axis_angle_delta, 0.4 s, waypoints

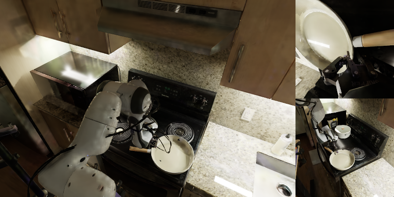R 539 98 30, 27 -28 -92, -23 91 -34, 31. Camera -57 -325 1097, 60 47 -65, 62 -78 0

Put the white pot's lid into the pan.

position: -1.6 2.7 7.4; rotation: 0.87 -0.48 0.08 1.3; gripper: 3.9
